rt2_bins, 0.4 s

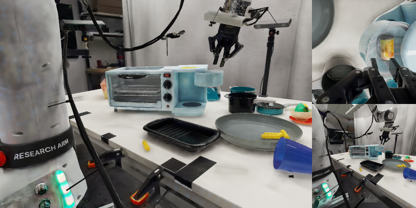R 647 -3 228, 3 30 -95, -5 95 30, 26. Camera -76 -405 286, 66 70 -26, 72 -69 -4

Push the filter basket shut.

0 143 105 125 178 125 100 242
